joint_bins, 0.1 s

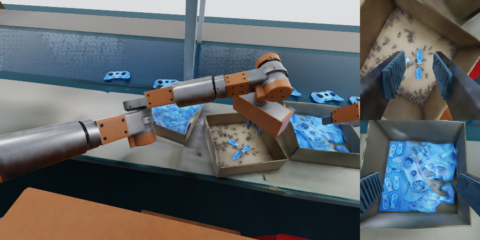R joints 158 -40 -121 -98 60 103 22, 550 -461 156, 54 1 -84, 7 -100 4, 88. L joints -152 -120 159 -64 -41 93 -41, 476 -172 139, 21 -23 -95, -66 -75 4, 33. Torso joints 33. Base. Head 11 49. Camera 59 14 605, 65 13 -75, 20 -98 0

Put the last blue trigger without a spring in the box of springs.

done
